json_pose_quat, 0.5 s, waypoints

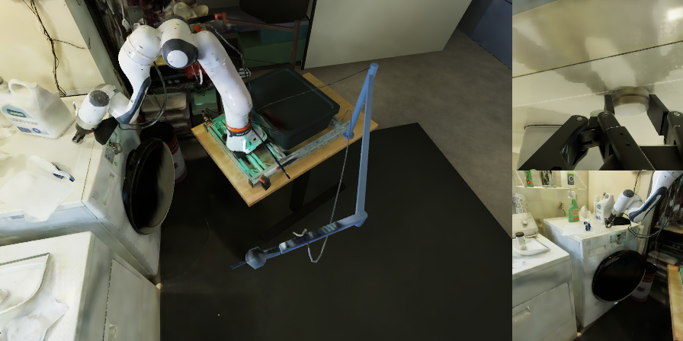R 673 -278 17, 48 -44 -76, 68 73 1, 39. Camera 497 911 965, -33 -50 -80, -83 56 0
{"arm": {"position": [0.673, -0.278, 0.017], "rotation": [0.323, 0.347, 0.872, -0.123], "gripper": 0.039}}

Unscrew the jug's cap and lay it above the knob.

{"arm": {"position": [0.671, -0.277, 0.018], "rotation": [0.322, 0.347, 0.872, -0.123], "gripper": 0.000}}
